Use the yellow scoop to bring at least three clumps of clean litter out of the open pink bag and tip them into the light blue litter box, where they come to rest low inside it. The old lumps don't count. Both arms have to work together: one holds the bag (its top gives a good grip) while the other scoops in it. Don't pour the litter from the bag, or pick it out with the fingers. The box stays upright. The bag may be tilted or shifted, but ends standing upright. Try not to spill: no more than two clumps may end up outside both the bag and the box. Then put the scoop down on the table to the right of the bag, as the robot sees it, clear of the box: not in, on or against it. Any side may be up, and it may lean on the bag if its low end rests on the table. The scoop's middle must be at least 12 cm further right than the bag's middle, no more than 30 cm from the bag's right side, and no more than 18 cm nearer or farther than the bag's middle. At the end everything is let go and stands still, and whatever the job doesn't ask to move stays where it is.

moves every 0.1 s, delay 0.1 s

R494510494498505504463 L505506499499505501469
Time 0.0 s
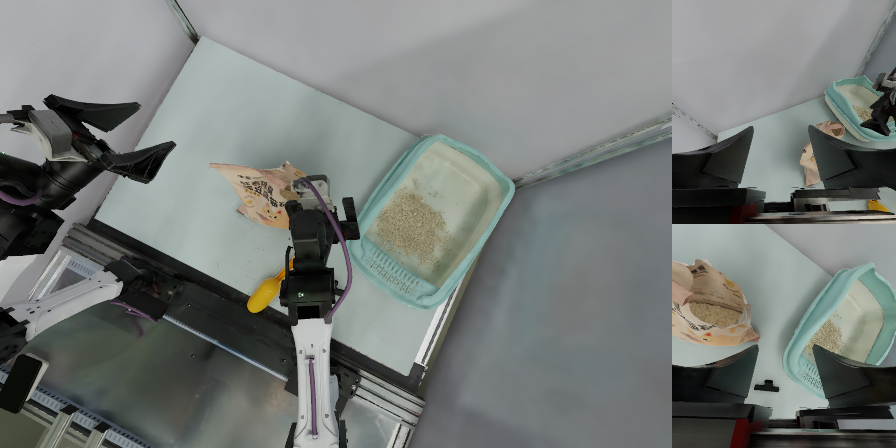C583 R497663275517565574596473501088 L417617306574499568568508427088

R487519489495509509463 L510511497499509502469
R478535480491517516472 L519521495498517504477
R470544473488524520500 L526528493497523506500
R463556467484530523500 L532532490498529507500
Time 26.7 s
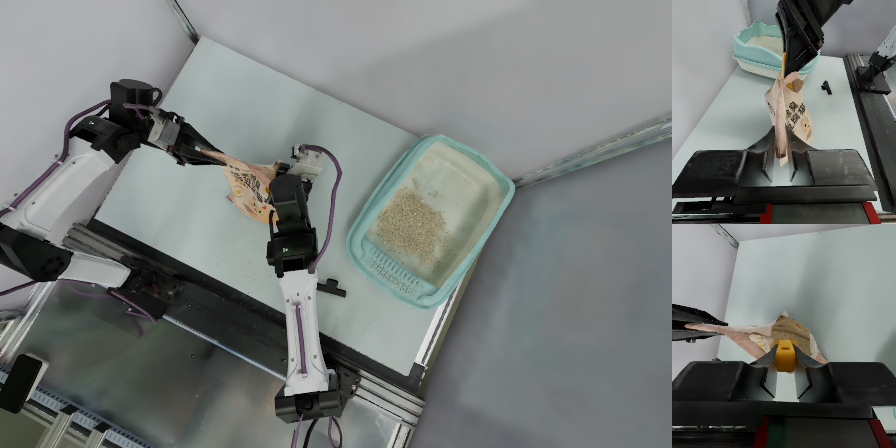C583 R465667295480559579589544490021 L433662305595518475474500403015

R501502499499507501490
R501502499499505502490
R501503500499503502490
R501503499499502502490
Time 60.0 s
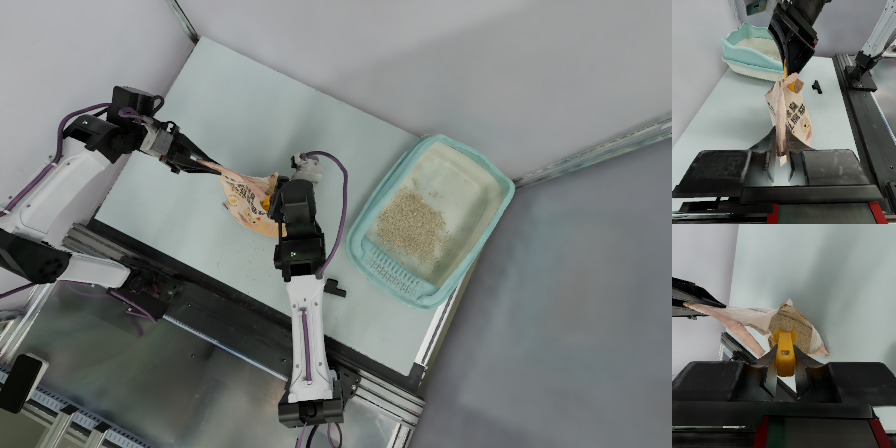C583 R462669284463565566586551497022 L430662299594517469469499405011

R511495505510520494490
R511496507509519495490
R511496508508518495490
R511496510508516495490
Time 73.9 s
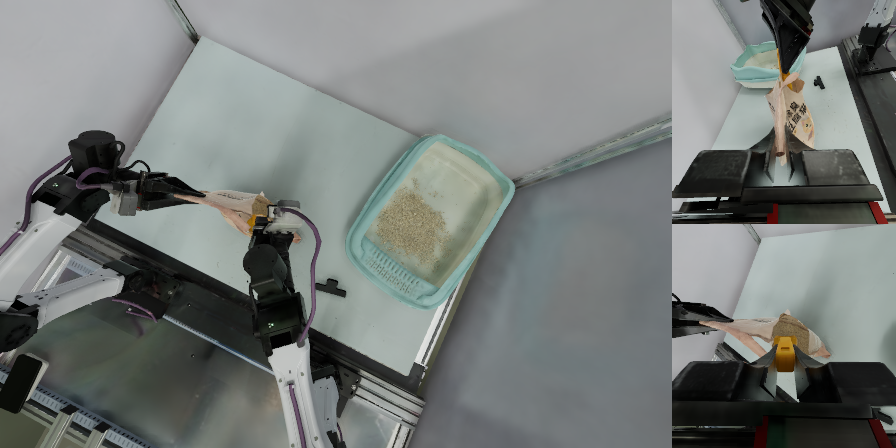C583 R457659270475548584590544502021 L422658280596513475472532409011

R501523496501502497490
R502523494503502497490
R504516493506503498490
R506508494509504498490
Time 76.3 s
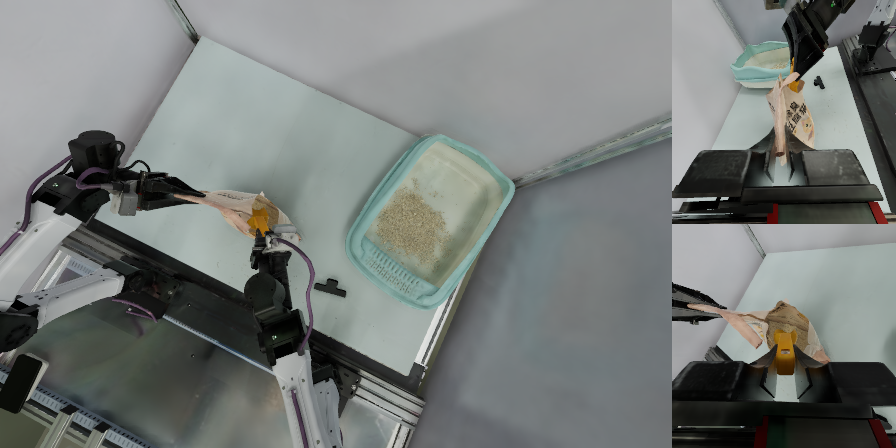C583 R456666265477535591591540507021 L421658280596513475472532409011

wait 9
R501500501498500500490
R500499502496500500490
R501497503493499501490
R501496504490499501490
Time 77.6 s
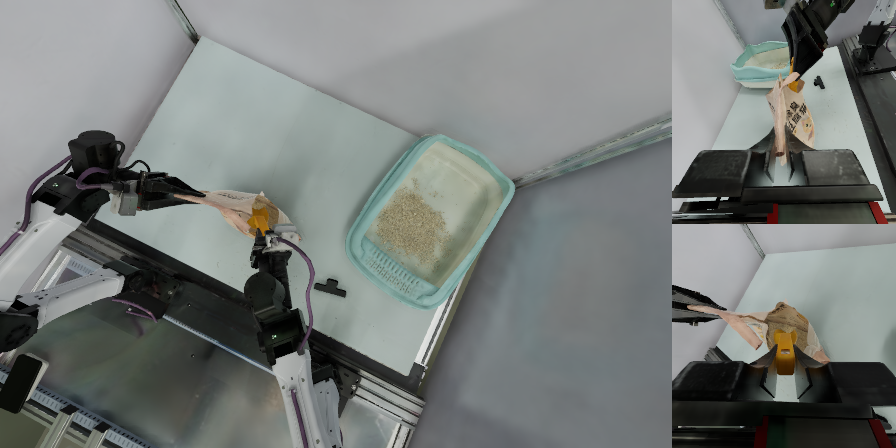C583 R456666265478535591591540507021 L421658280596513475472532409011

R501496504488498501490
R499496502487497501490
R497498501487496501490
R496499500487495501490
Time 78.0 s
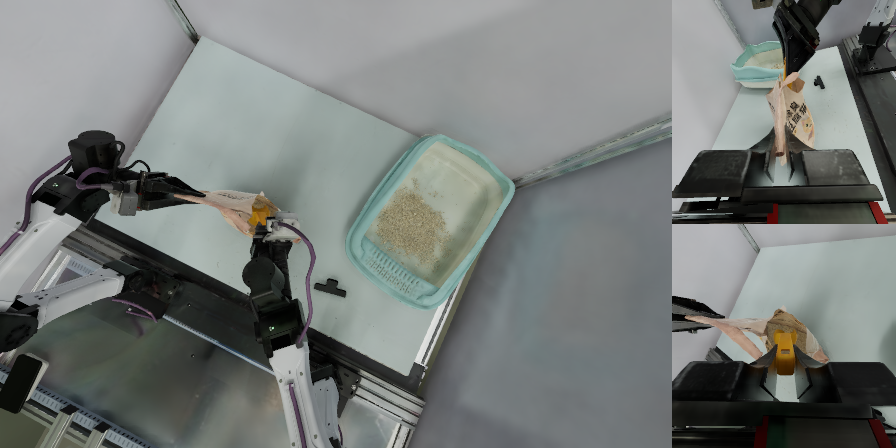C583 R457664269479543588591540503021 L421658280596513475472532409011

R495502498488495501490
R495504497489495502490
R495507494491496502490
R496510493493496502490
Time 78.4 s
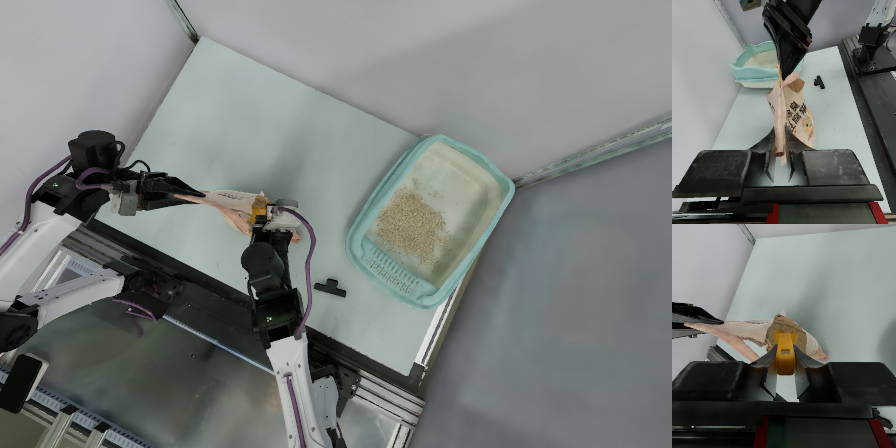C583 R457663271478549585592540500021 L421658280596514475472532409011

R496512492494497501490
R496513492494497501490
R496513492494497501490
R496513492494497501490
R496513492494497501490
R496513492494497501490
R496513492494497501490
R496512493494497501490
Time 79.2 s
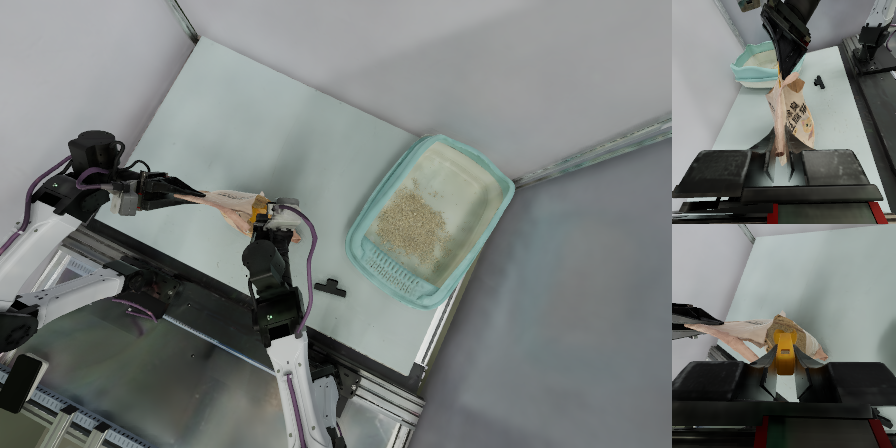C583 R457663272478549584591541500021 L421658280596514475472532409011

R497512493495497500490
R498510494496498500490
R500509496497499499490
R501507497498499498490
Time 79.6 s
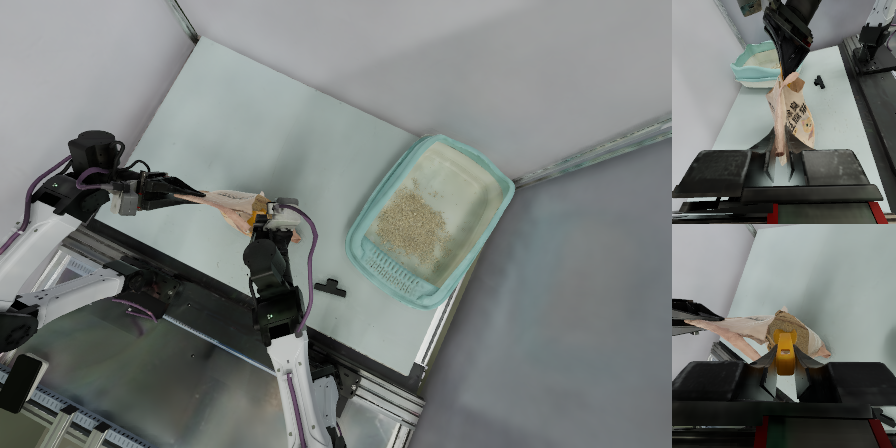C583 R456665270474551582590543501021 L421658280596514475472532409011

R502506498
R502506498
R502506498
R502505498
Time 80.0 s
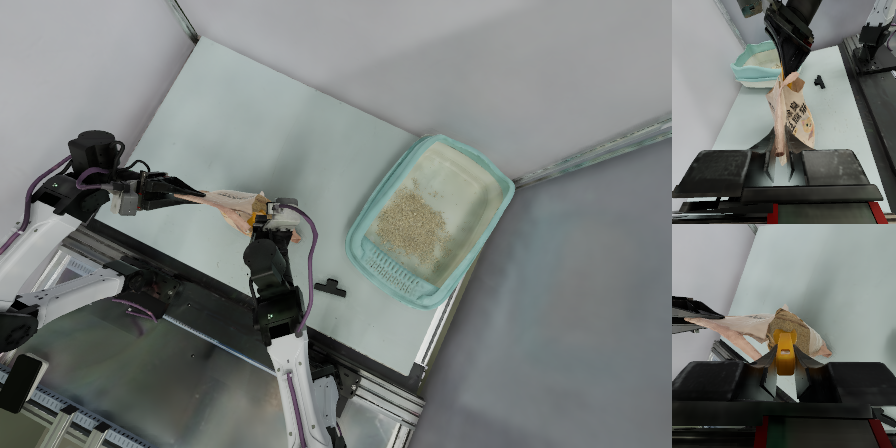C583 R455665270474551582590543502021 L421658280596514475472532409011

R502505498
R502505498
R502505498
R502505499
R502505499
R502504499
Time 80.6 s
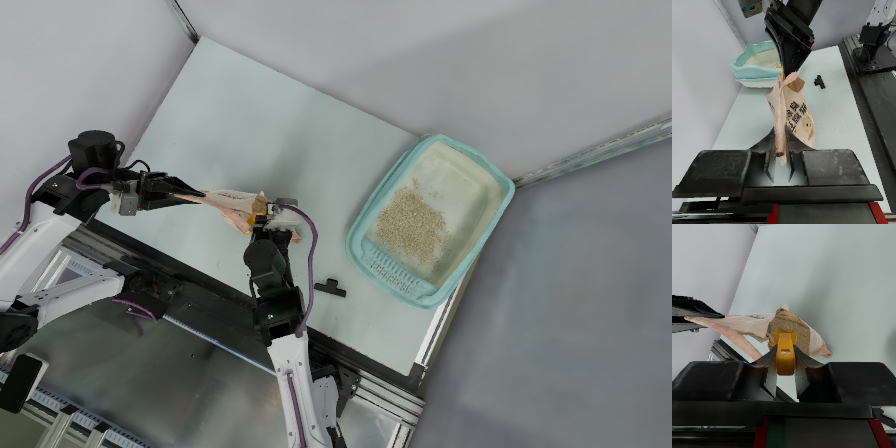C583 R455665270473551582590543503021 L421658280596514475472532409011

R502504499
R502503500
R502503500
R502503500
R502503500
R502503500
R501503500
R501503500
R501503500
R501503500
R501503500
R502502498500502500490
R503502496502503500490
R504501493504504500490
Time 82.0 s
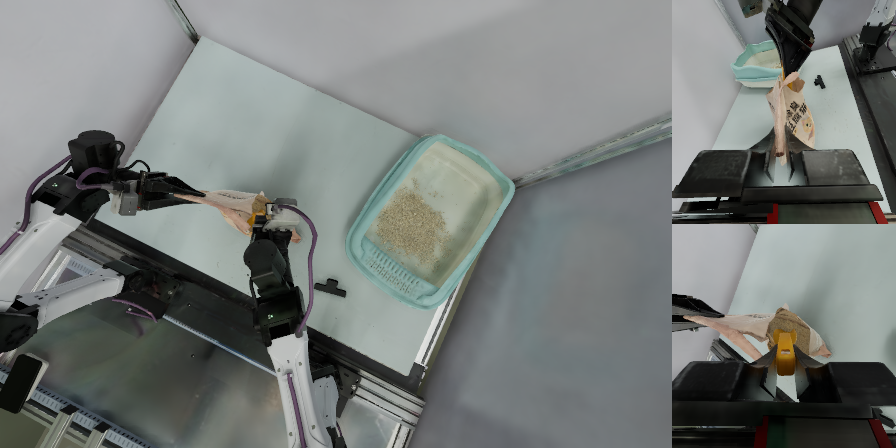C583 R455665270473551582590543503021 L421658281596514475472532409011

R505500491507506500490
R506499492508508500490
R507498493508510500490
R507497496508512501490
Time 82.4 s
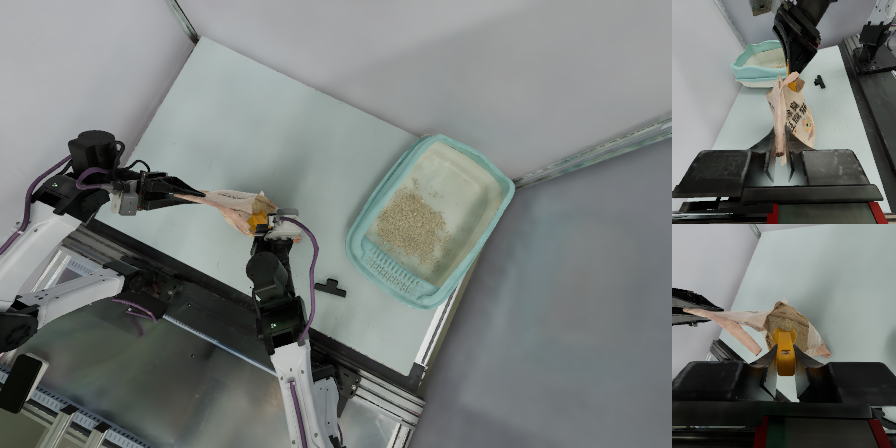C583 R456666267474546585590543505022 L421658281596514475472532409011

R507497499508513501490
R508497501508514502490
R508496502507514503490
R508496503506514504490
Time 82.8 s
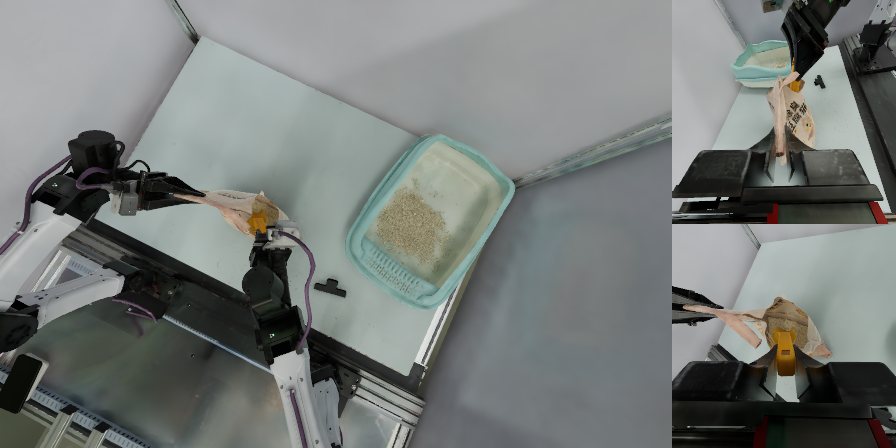C583 R455667264478541588591542502022 L421658281596514475472532409011

R508496504505514505490
R508496504504514506490
R507497504504514506490
R508497503504514507490
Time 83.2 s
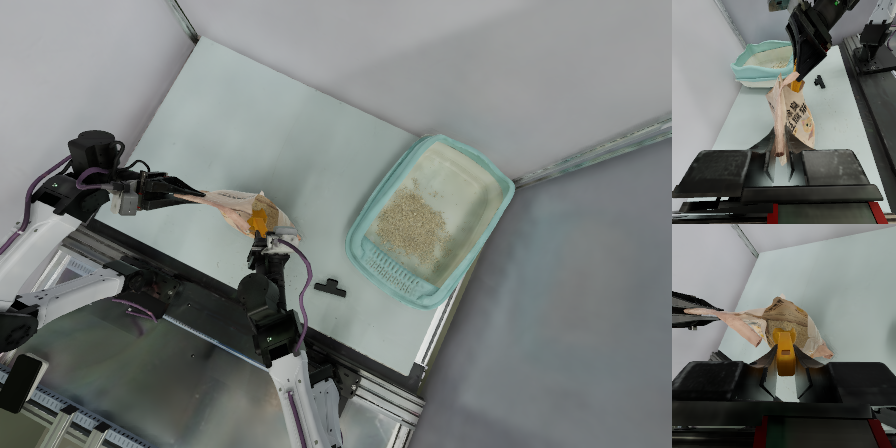C583 R455668264483538591590544498022 L421658281596514475472532409011

R508497502503515507490
R508498502503514507490
R508499501502514508490
R507498501503512508490
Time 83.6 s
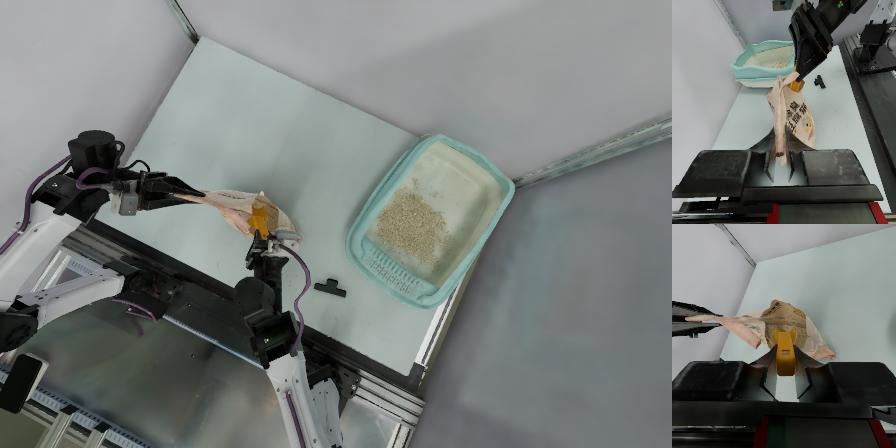C583 R455668264489535593589546493021 L421658281596514475472532409011

R507497501503510509490
R510494499503507511490
R514492498503505512490
R516491497505503513490
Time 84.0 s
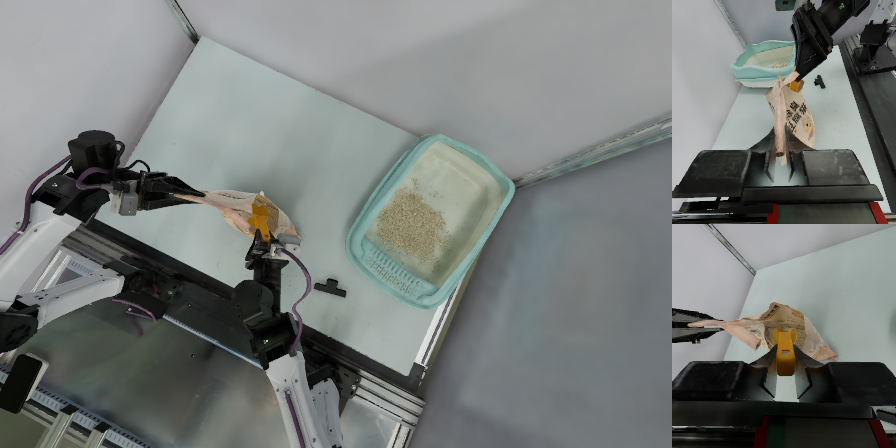C583 R455667264492532594586549490021 L421658281596514475472532409011

R518489496506501514490
R518489497507500512490
R518488499506501510490
R511490500504500508490
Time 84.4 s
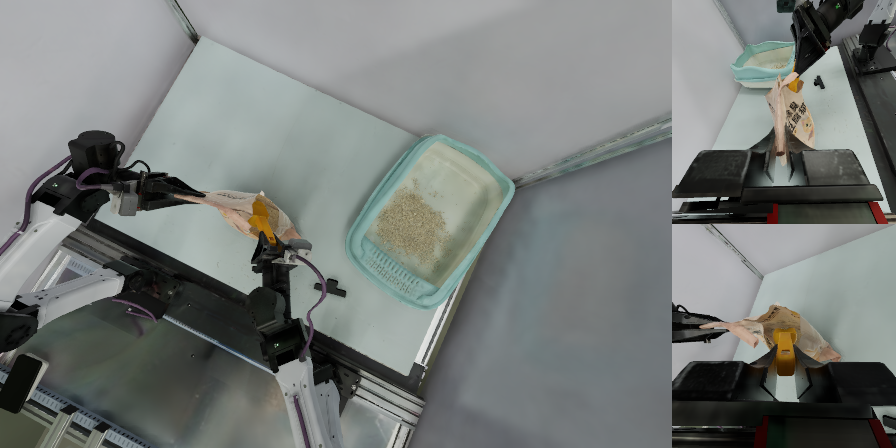C583 R458667263487527595582557495021 L422658280596514475472532410011

R508491500503502506490
R508491500502503506490
R508491500502503505490
R508491500502503505490
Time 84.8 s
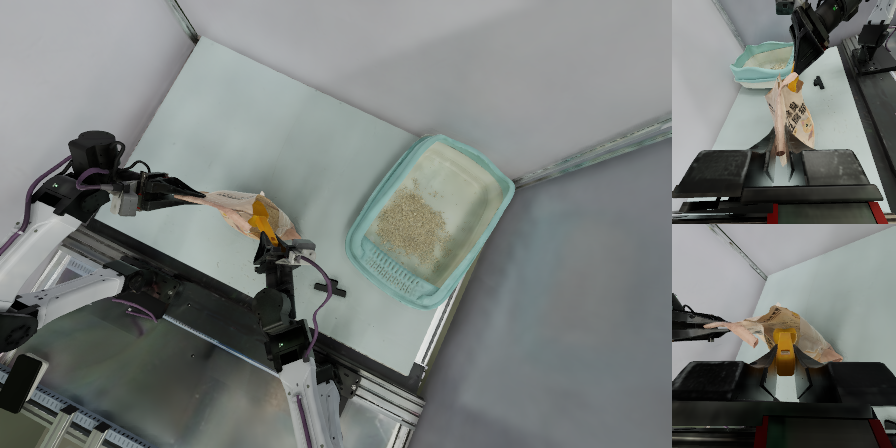C583 R459666263485525596581558497021 L422658280596513474471532410011

R508491500502503505490
R508491500502503505490
R508491500502503504490
R508492500502504504490
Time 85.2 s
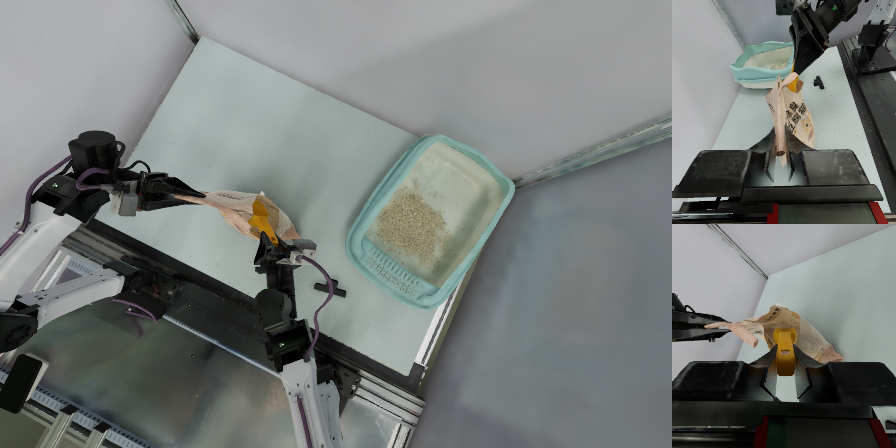C583 R459666263485525596581559497021 L422658280596513474471532410011

R508491500502504504490
R508491500502504504490
R508491500501504504490
R508491500501504504490
R506493499502503503490 L499501499
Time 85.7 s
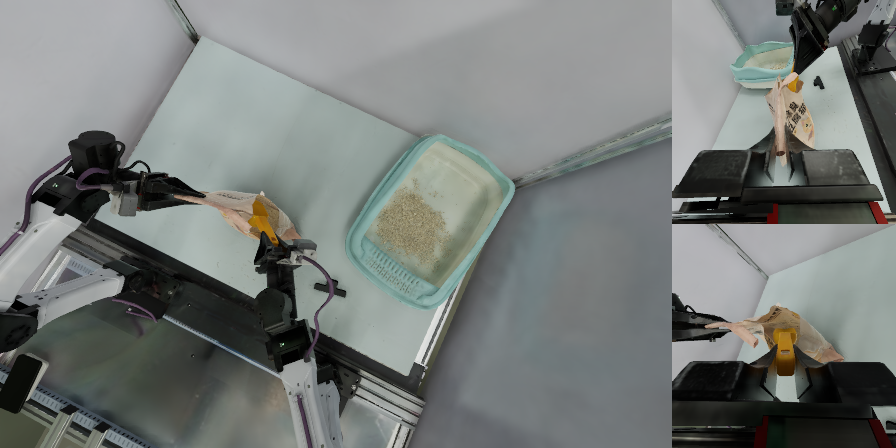C583 R459666263484525596580560497021 L422658280596513474471532410011

R503495498502502501490 L499501497
R499498495503500499490 L497501494502500499490
R496500493504500497490 L496501491504500499490
R494500489506500496490 L494502486506500498490
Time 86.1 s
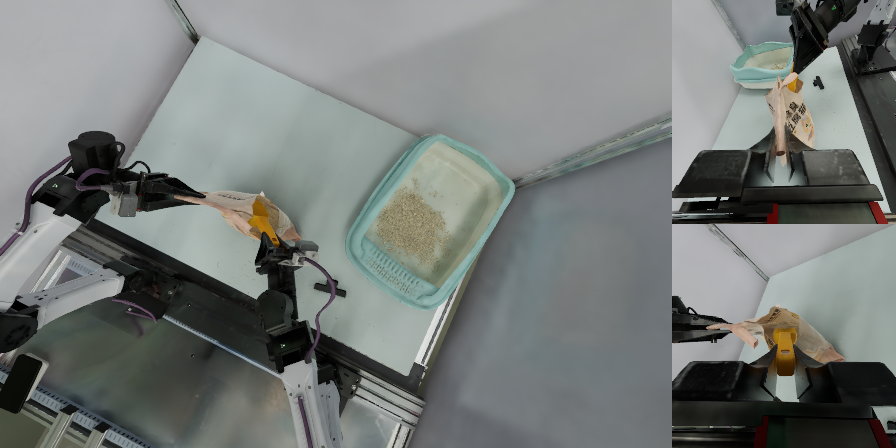C583 R459666262485524596580561498021 L422658279596513474471532410011

R493501486507500495490 L493502484507500497490
R492502485507500495490 L492503483508500497490
R492502485508501495490 L493503483508500497490
R493503486508501495490 L493504484508500497490
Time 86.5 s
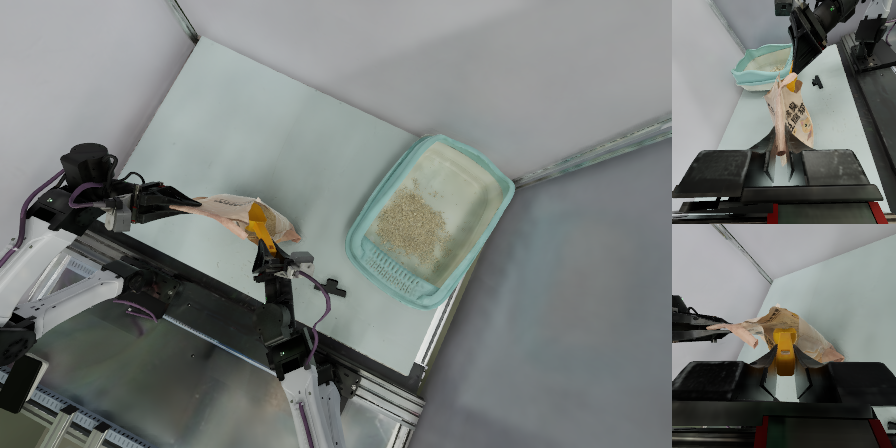C583 R458666258484518597581558503021 L419658274596513475472539412011

R493503486508501495490 L494505485508500496490
R494504486507502495490 L494505486508500496490
R494503486507501496490 L494506487508500497490
R495501489507502497490 L496505490507500497490
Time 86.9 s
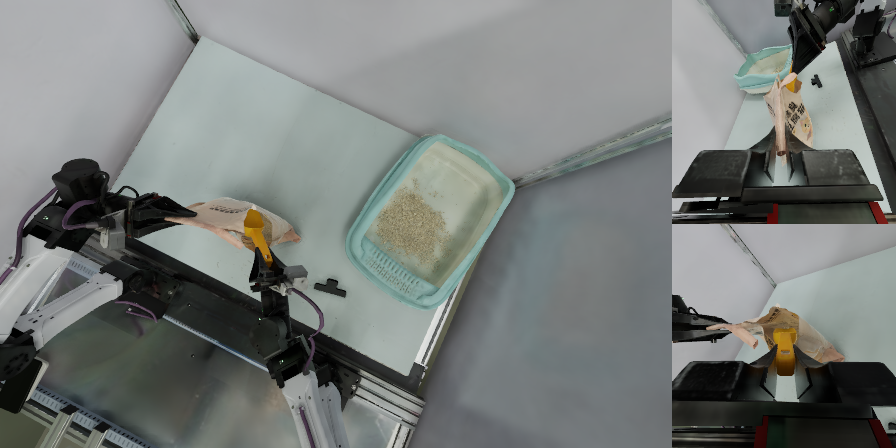C583 R456667253485510598583555507021 L417658268596511476473546415011

R497500491506502497490 L497505492506500498490
R498499495504502498490 L499504496504500498490
R499498497502502498490 L500504500
R500498499 L501503502
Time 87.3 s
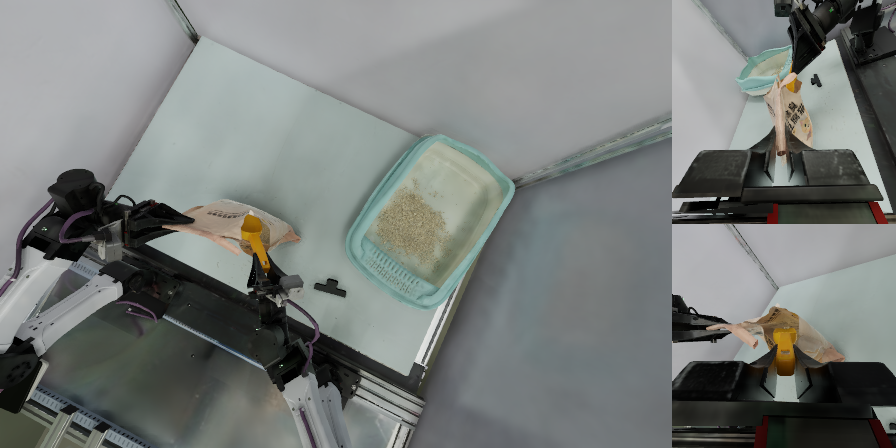C583 R454667250485506599584553510021 L416659265597511476474551418011

R500498499 L501503503
R500498499 L501503503
R500498499 L501503503
R501498500 L501503503
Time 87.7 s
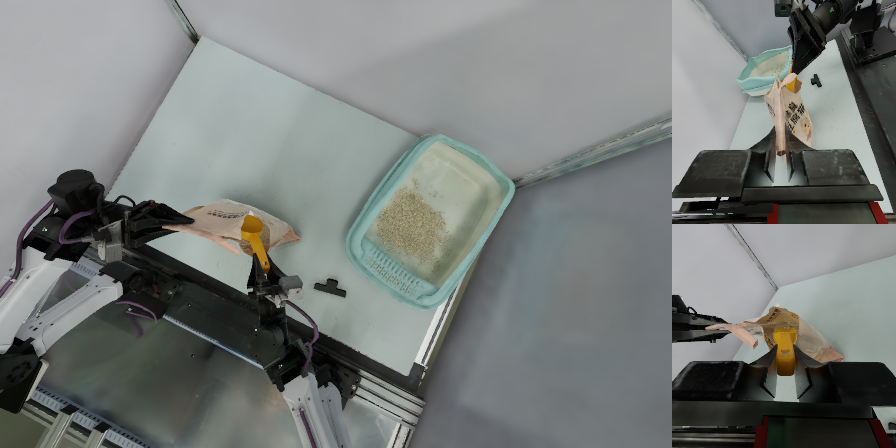C583 R454667250486506599585552509021 L416659265597510476474551418011

R500498500 L501503503
R500497500 L501503503
R500498500 L501503503
R500497500 L500503503
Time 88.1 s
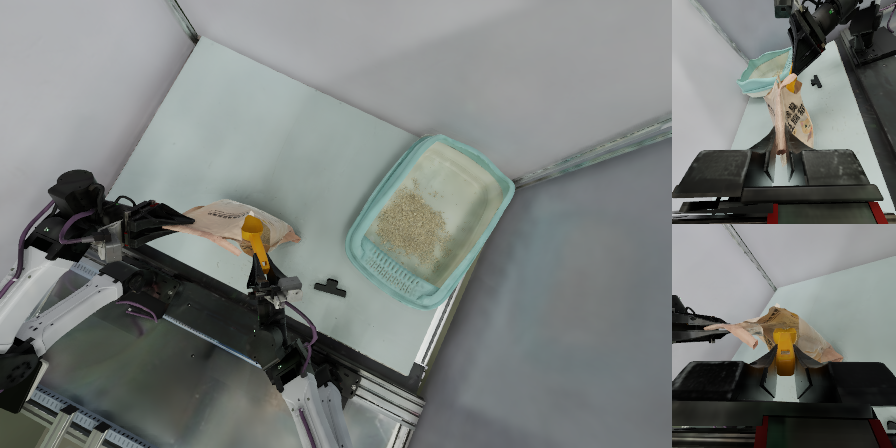C583 R454667250487506599585552509021 L416659265596509475474552419011

R500498501 L500503503
L500503502
L500503502
R500498500 L500502502
R499498500 L500502502
R499498501 L500502502
L500502501
R499498500 L500502501
R500497500
R500497500 L500502501
R500498501 L500502501
L500502501
L500502501
R500498500 L500502501
R499498500 L500502501
R499499500 L499502501
R499501500 L499502500
R499502498501500500490 L499502499501499501490
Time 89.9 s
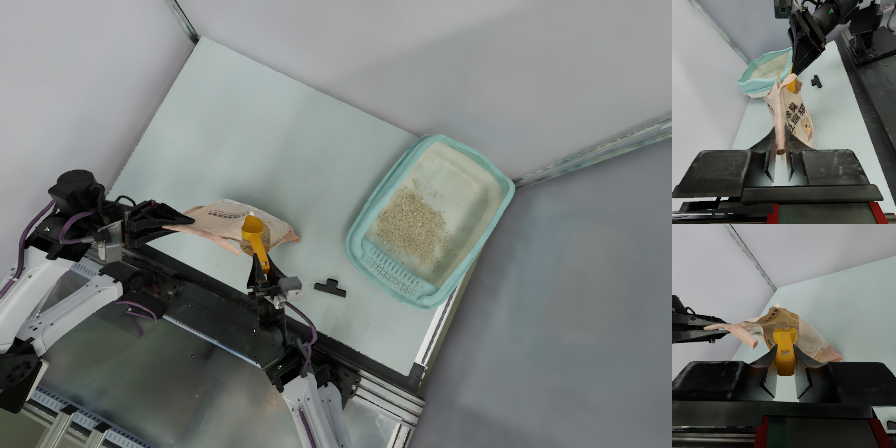C583 R454667250487506599585552508021 L416659265596509475474553419011

R499503497 L499503498
R498506495503500499490 L497504495502499500490
R497509492504500498490 L496505492503499500490
R496510488506501497490 L494507488504499499490
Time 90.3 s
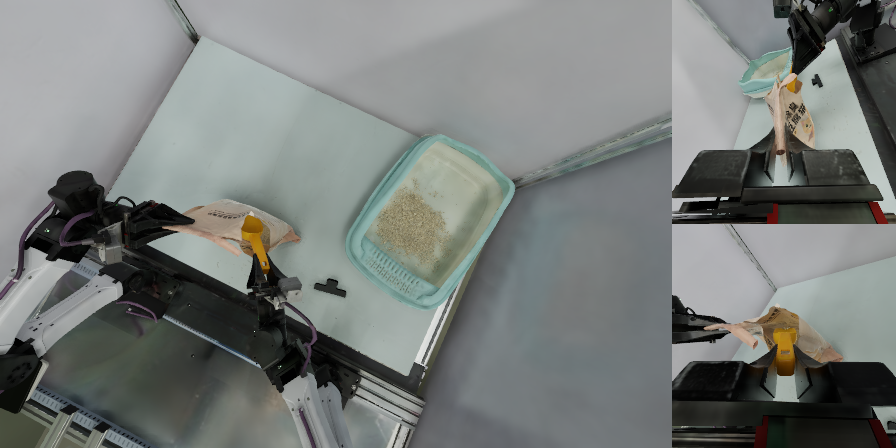C583 R454668249487504599585552509021 L416659265596509475475555420011

R496511487506501497490 L494507486504499499490
R496511486507501497490 L494508486504499498490
R497512487506501496490 L494508486504499499490
R497511488505501497490 L495506488503500499490
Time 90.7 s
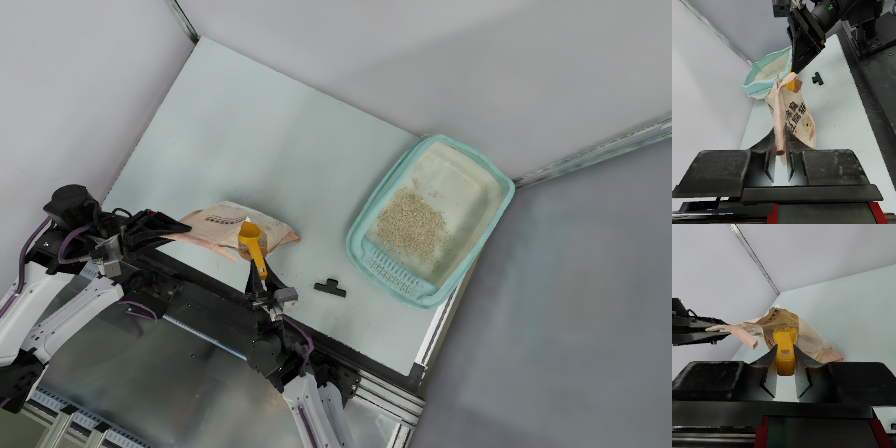C583 R452669245487496599586549514021 L413661260597508477477563426011

R497511490504501497490 L496505490501500499490
R499510493502501497490 L498504493
R500509495 L499503495
R501509497 L500502498497500501490
